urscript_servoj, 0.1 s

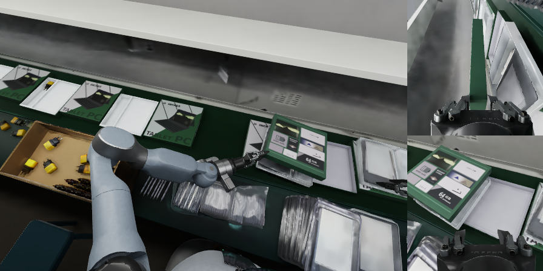R joints -70 -36 11 87 98 -23 -47, 477 -472 285, 41 36 -84, 45 -88 -15, 59. L joints 157 52 -85 -104 4 18 -31, 533 -85 172, 62 -77 -14, -9 10 -99, 30. Camera 105 75 932, 50 15 -85, 28 -96 0
servoj([-1.2201, -0.6364, 0.1878, 1.5136, 1.7048, -0.4069, -0.8221]) # right
rq_move(110) # right
servoj([2.7409, 0.9091, -1.4864, -1.8141, 0.0709, 0.3227, -0.5368]) # left
rq_move(180) # left

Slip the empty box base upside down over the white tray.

servoj([-1.2209, -0.6380, 0.1869, 1.5136, 1.7065, -0.4053, -0.8223]) # right
rq_move(106) # right
servoj([2.7512, 0.9263, -1.4844, -1.8021, 0.0659, 0.3413, -0.5408]) # left
rq_move(212) # left
